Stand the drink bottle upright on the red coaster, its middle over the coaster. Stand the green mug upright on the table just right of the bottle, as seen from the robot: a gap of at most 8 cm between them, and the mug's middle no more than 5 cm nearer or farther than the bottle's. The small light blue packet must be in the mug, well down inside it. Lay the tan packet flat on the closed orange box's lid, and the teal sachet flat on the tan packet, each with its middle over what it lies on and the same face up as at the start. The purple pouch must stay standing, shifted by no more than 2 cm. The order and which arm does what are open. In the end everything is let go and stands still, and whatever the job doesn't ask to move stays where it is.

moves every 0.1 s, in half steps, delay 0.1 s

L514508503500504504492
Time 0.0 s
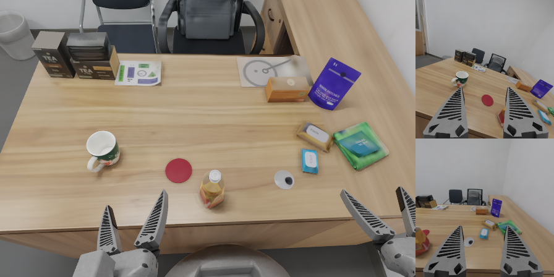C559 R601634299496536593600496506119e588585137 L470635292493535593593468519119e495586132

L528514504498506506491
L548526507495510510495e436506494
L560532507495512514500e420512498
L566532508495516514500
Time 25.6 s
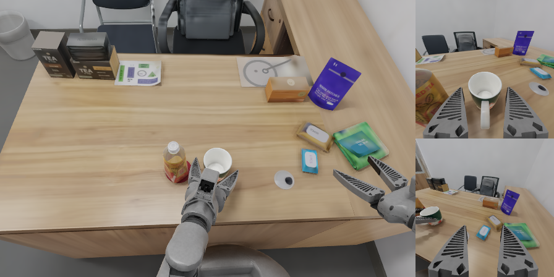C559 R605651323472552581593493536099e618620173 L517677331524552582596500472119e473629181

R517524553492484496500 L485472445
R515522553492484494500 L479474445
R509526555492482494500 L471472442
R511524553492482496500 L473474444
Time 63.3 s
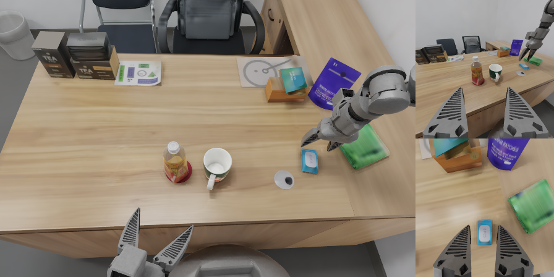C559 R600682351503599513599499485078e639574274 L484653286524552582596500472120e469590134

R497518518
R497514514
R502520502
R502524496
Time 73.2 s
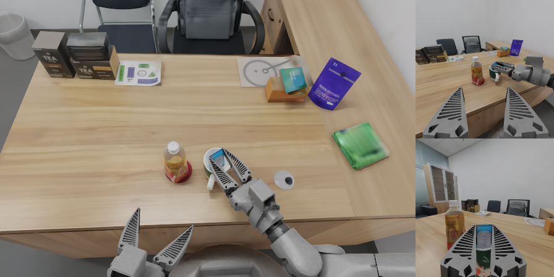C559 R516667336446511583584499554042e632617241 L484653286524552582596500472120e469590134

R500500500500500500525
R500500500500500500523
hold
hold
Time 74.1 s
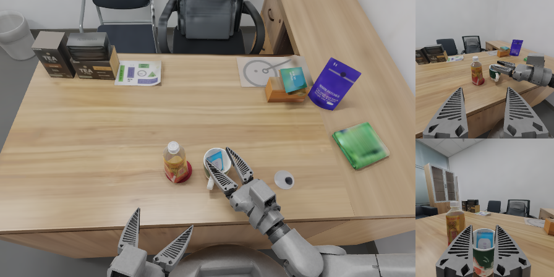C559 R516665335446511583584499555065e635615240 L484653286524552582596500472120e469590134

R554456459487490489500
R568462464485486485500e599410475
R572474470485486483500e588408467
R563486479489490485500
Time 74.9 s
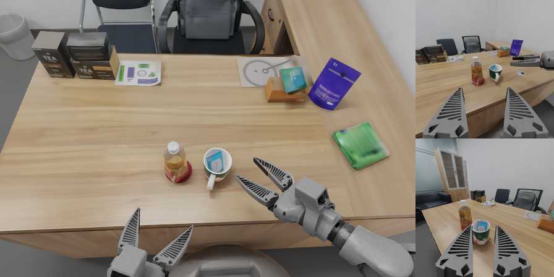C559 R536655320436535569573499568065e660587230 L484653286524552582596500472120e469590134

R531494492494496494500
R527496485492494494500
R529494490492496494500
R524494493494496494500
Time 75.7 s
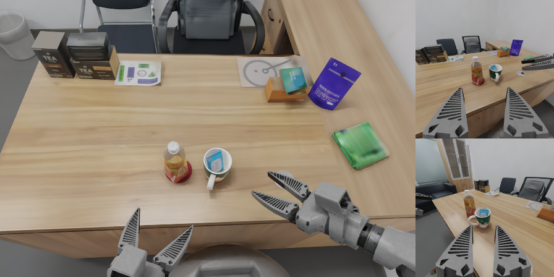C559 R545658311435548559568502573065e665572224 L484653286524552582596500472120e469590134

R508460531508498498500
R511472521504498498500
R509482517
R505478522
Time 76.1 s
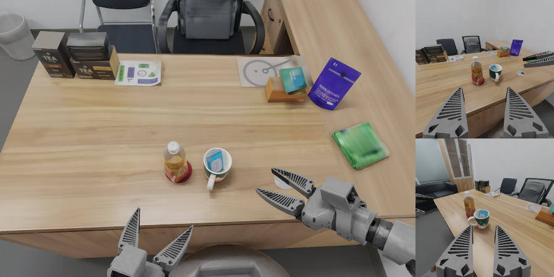C559 R547655313435548558567500575065e665567225 L484653286524552582596500472120e469590134

R502494508
R500496504
R502498504
R502498504
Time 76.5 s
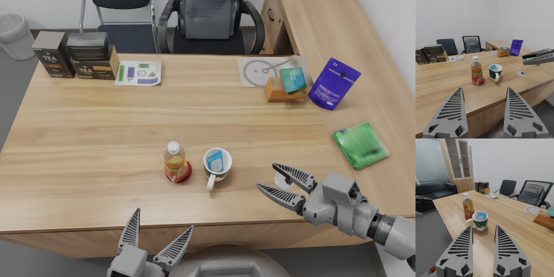C559 R547653315435547559566499575065e665566225 L484653286524552582596500472120e469590134

hold
hold
hold
hold
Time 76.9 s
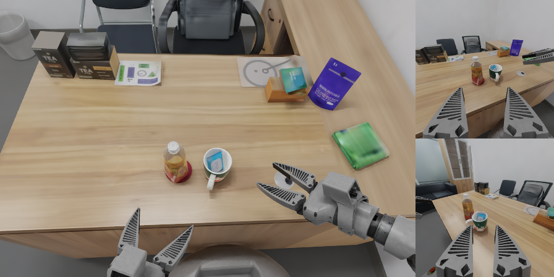C559 R547653315435547559567499574065e665566225 L484653286524552582596500472120e469590134

hold
hold
hold
hold
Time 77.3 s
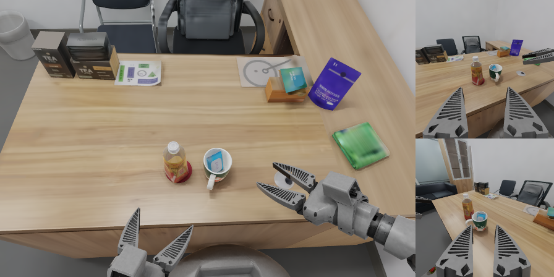C559 R547653315435547559567499574065e665566225 L484653286524552582596500472120e469590134

hold
hold
hold
hold
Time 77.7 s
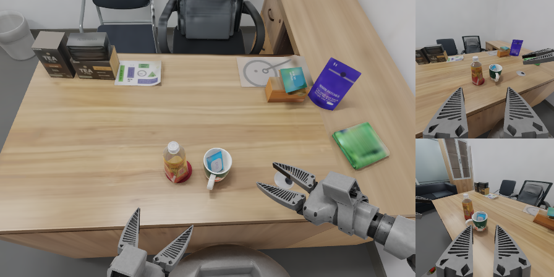C559 R547653315435547559567499574065e665566225 L484653286524552582596500472120e469590134

hold
hold
hold
hold
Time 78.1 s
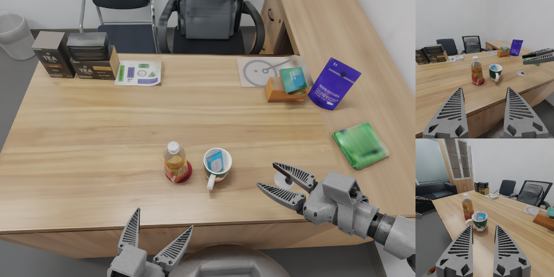C559 R547653315435547559567499574065e665566225 L484653286524552582596500472120e469590134

done
